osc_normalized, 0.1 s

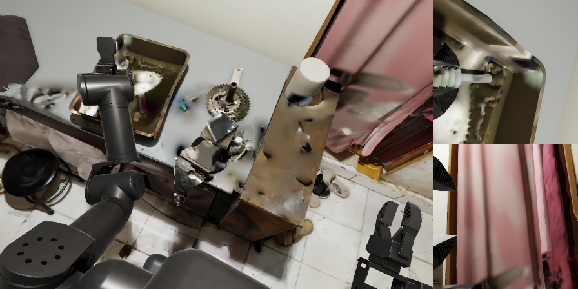R 450 -389 220, 98 -2 22, 22 8 -97, 56. L 602 546 28, 63 31 -71, 43 -90 -1, 28. Camera 133 39 826, 40 9 -91, 39 -92 9

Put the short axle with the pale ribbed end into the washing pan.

[0.000, 0.000, 0.000, 0.000, 0.000, 0.000, -0.23, -0.003, 0.003, -0.028, 0.006, 0.001, -0.001, 1.00]
